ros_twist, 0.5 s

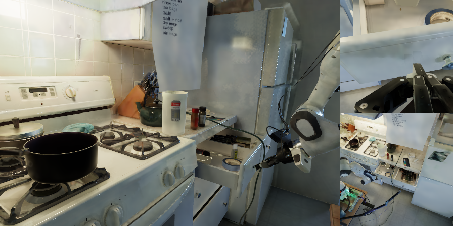R 402 -330 -88, 75 -11 -65, -16 -99 -1, 0. Camera 248 643 317, 54 -82 -20, -83 -56 5

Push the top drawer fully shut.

twist: {linear: {x: 0.042, y: 0.000, z: 0.000}, angular: {x: 0.00, y: 0.00, z: 0.00}}
gripper: {position: 0.000}
